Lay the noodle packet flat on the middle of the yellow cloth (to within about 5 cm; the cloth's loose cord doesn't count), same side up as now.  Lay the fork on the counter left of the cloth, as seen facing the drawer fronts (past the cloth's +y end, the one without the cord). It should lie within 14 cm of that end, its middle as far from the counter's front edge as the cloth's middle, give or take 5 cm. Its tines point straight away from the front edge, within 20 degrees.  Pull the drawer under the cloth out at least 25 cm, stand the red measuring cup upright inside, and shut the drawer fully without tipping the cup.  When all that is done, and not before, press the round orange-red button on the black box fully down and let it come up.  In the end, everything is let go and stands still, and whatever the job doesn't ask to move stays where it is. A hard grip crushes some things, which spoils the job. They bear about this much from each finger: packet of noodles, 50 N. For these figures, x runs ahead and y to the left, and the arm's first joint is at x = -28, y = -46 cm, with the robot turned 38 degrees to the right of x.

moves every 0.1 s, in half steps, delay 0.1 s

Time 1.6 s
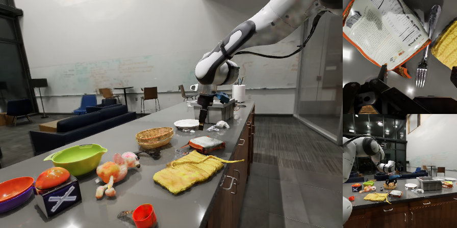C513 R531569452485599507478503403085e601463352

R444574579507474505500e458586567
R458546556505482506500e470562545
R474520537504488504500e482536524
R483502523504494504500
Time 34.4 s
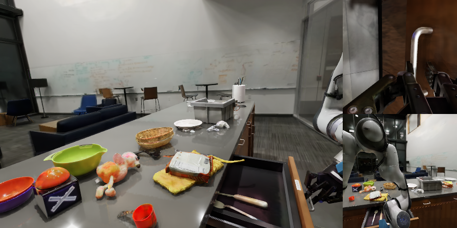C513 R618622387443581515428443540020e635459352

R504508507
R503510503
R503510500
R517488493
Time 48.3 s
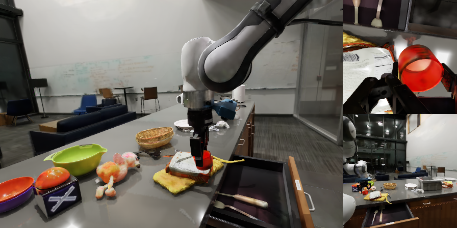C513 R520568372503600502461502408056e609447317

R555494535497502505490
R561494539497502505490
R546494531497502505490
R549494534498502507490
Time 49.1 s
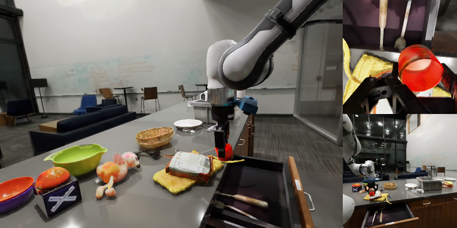C513 R541569384503600501456503410056e616445313

R549494540498502507490
R558494545498502507490
R545494535498500507490
R547494538498500507490
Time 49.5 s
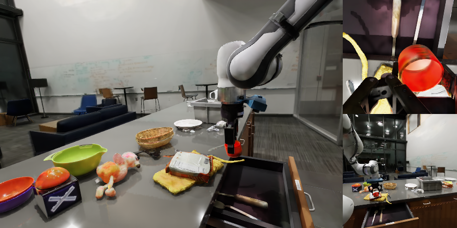C513 R550569390503600501454502411056e618445312

R550494541498502507490
R558496547498502507490
R544496541498502507490
R546504542498500507490
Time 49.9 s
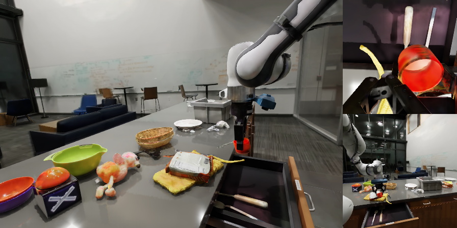C513 R560569396503600500452502412056e620445312

R547510544500500506490
R555516550
R541514544
R544524547
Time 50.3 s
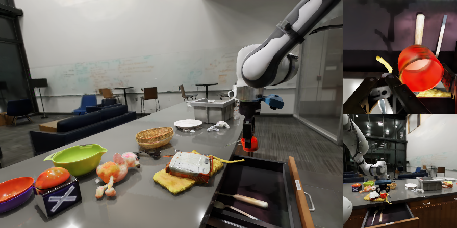C513 R570570401502600500450501413056e621445313

R544536549
R550548557
R538542549
R541548552
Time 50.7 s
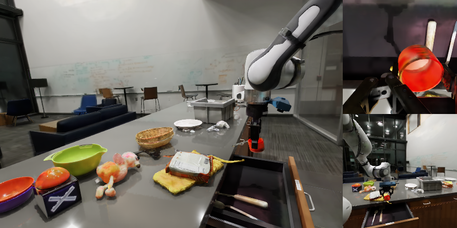C513 R578574406501600500450501413056e621445316

R542550554
R550556560
R541546552
R537558550
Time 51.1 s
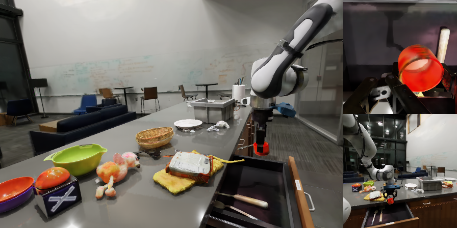C513 R586581411501600500450500413056e620446322

R532566552
R534578553
R525566547
R516574542
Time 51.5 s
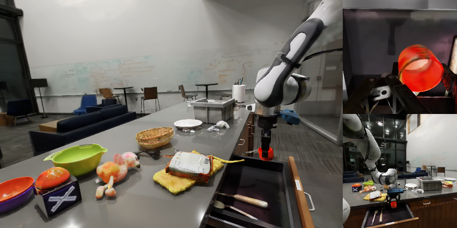C513 R593589414501600500450501413056e619448329

R506582540
R502594538
R499580535
R497584532
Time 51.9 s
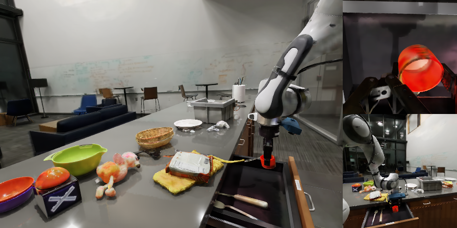C513 R596599416502600500451501413056e616451337

R491580532
R488578529
R487572528
R486564526
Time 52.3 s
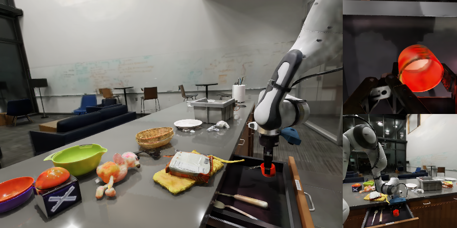C513 R597609417502600500451501413056e613455346

R486550526
R484542525
R484536525
R486534523
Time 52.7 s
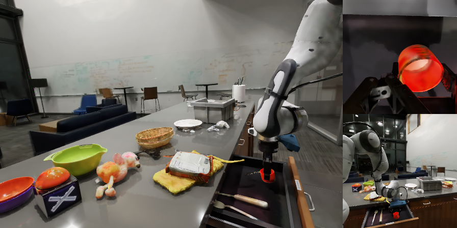C513 R597616417502600500451501413056e612459351

R486530523
R487528522
R487528522
R486528520
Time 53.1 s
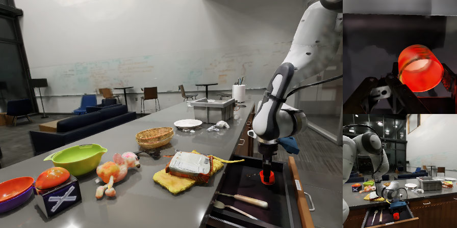C513 R597618417502600500451501413056e611460353

R486528520
R486526520
R486522520
R486518520
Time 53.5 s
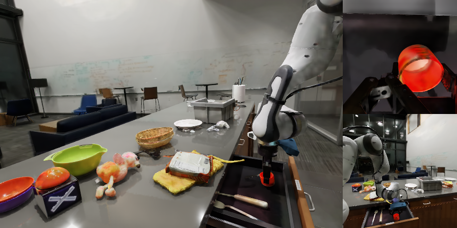C513 R597620418502600500451501413056e611461354

R486514520
R486514520
R489512518
R494512511
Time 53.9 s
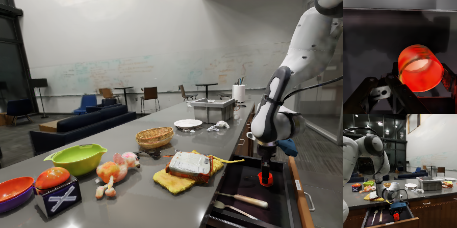C513 R596621419501600500451501413056e611462355

R497508505
hold
R500502497
R502502496
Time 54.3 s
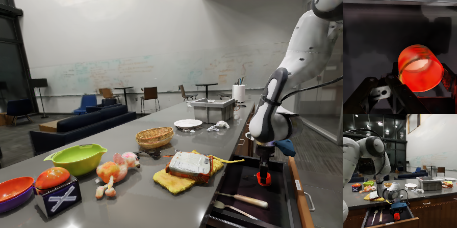C513 R595621421500600500452500413056e610463357

R502502496
R502502496
R502502496
R502502496
R502502496
R502502496
R502502496
R502502496500502500522
R502502496500502500522
R502502496500502500522
R500500497500502500517
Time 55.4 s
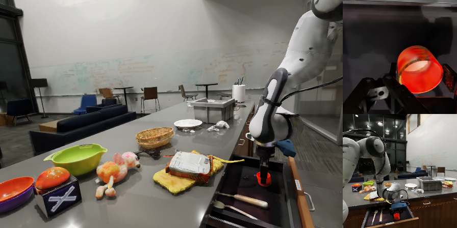C513 R595622420500600500451500413066e610464357

R498492504501500501508
R498488507
R498486507
R497486505
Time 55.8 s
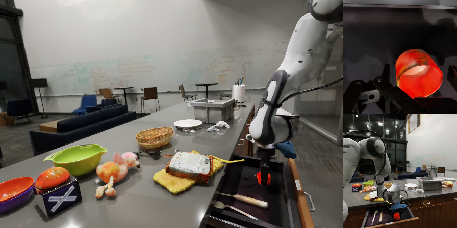C513 R596623419500600499451500413078e610464358

R498488504
R497490503
R499494499
R502498496
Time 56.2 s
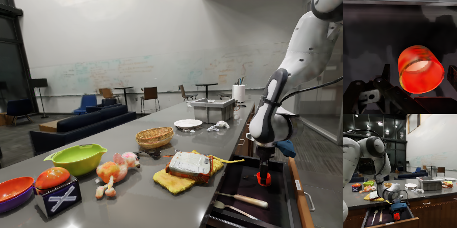C513 R595622421500600501451500413078e611464357

R502454493
R502408493
R514370477496500501495
R529348461496500501495
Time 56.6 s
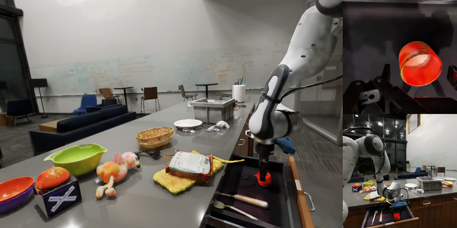C513 R595617421499600500451500413077e612461353

R551382434493500504482
R566424415491500505486
R572464404491500508488
R559490421491500505500
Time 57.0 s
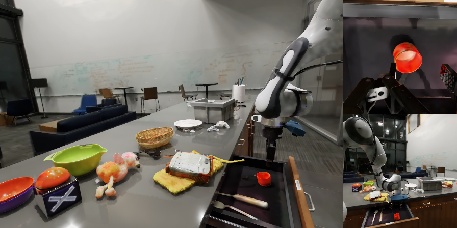C513 R600600415496600497451496413060e618451338

R556496424493500507487
R554496425491500508487
R559494421490500509488
R551492437493500507500
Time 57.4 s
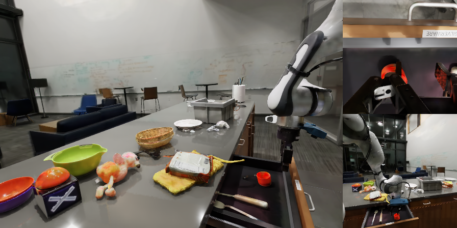C513 R608600404492599493452490413047e622448331

R552490435493500507486
R552488432492500509486
R557490423491500511487
R549490438494500508494
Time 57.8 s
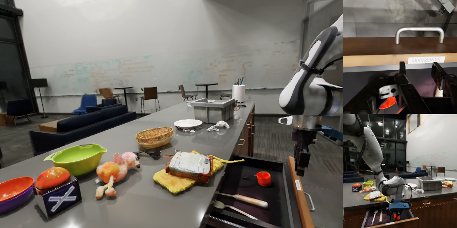C513 R616600394489599488453484413035e625447326

R548500436494500508487
R547510435492500509486
R551520428491500511487
R543518446492502509500
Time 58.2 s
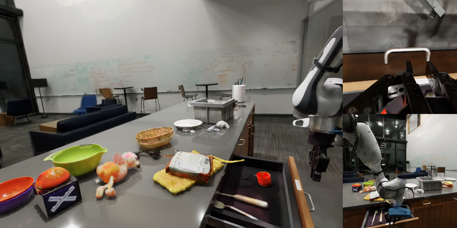C513 R623601385484598485454479414020e627446322

R528540465494502505500
R512562484
R507586493
R510584499
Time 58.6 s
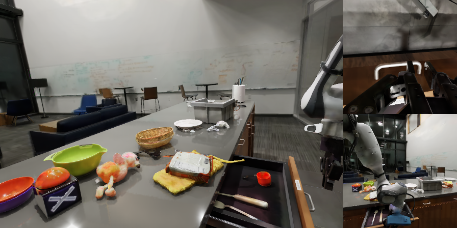C513 R627605378479596483454475415018e628446324

R507596505498498494500
R500602516499498493500
R497608524
R485588529498498494500
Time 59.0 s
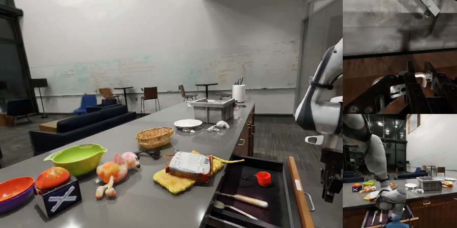C513 R626616377479596483454475415018e626450337

R477566534
R475542538
R475524541
R476516537
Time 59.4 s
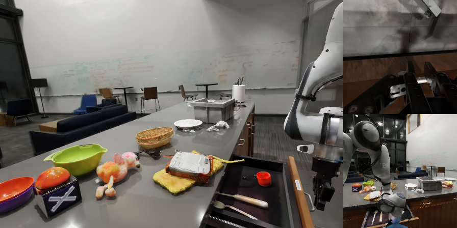C513 R622624379479596481456474414018e623456349

R474512534502504496500
R470512529500504494500
R465512533500504494500
R445512543504504499500
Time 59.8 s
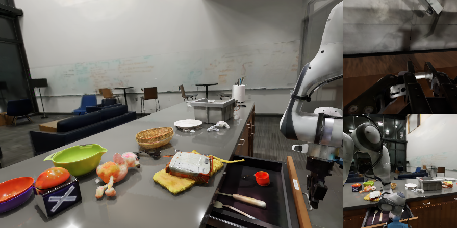C513 R619624382479596482456474414018e622457350

R429512552507504502500
R414512563510504505500
R405512568511502506500
R404512569512502508500
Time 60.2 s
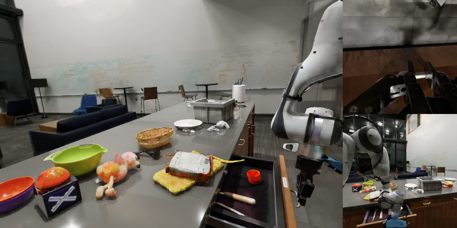C513 R610624387477596485455476414018e620458351

R423512558509502508500
R427514556509502508500
R428514558509502508500
R425516561512502508500
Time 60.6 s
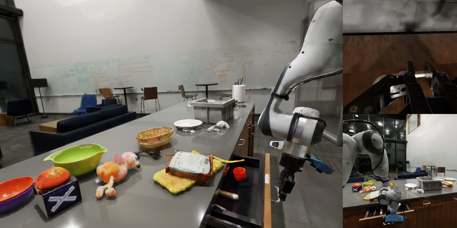C513 R597623394472595490456478413018e617459353

R437516553509502508500
R431516558509502508500
R425516561511502509500
R417516566512502508500
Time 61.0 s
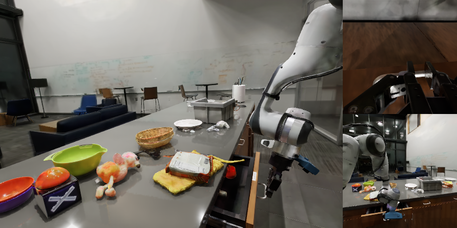C513 R587623399468594494457480412018e616461355

R428516558511502506500e482534537
R425516561507502505500
R421516562505502503500
R420516560
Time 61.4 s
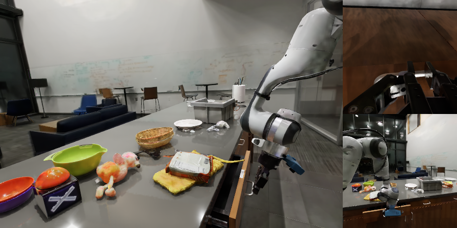C513 R577623405463593498458482411018e615464358

R426518555
R432518550
R445518543
R464518535
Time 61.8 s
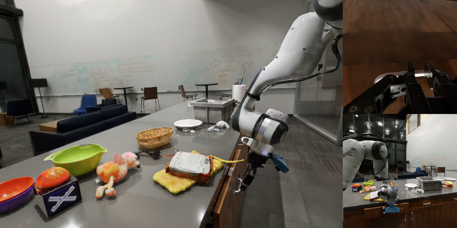C513 R566623411461592500458482411018e611466360

R476520530
R483522526499502493500
R487522522499502493500
R486522520498500494500
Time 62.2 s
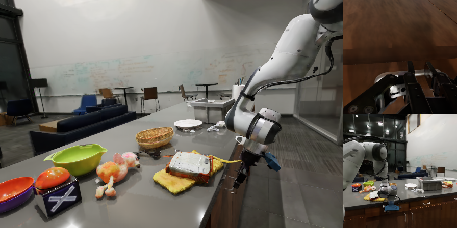C513 R561623414461592500458482411018e609468361

R484522522
R486520520
R483520520
R482518519
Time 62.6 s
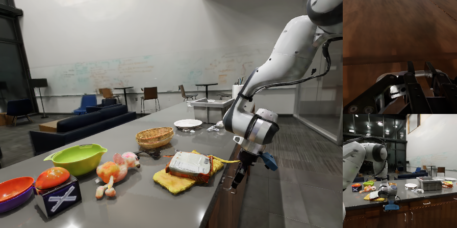C513 R560623416462592500458483411018e608468361

R483518517
R485516516
R485516516
R485514516
